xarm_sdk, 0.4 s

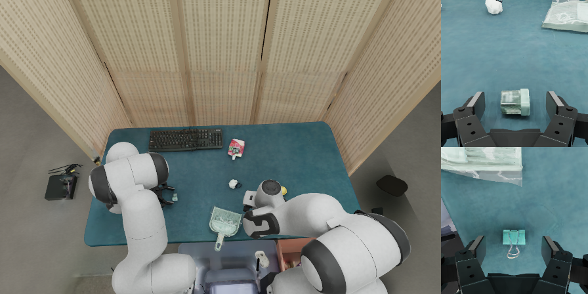R 292 -127 70, 0 0 -100, 97 -26 0, 58. L 392 311 28, 9 -86 -50, -99 -10 -1, 65. Camera -89 45 1193, 57 2 -82, 5 -100 1
right.set_servo_cartesian([291.7, -127.4, 70.3, 179.9, 0.2, 75.1])
right.set_gripper_position(582)
left.set_servo_cartesian([392.3, 310.7, 28.0, -179.1, -59.7, -85.1])
left.set_gripper_position(650)

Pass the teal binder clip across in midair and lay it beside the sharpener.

right.set_servo_cartesian([291.3, -127.8, 46.5, 180.0, 0.3, 75.2])
left.set_servo_cartesian([391.1, 323.2, 54.1, -179.7, -59.1, -83.4])
left.set_gripper_position(652)
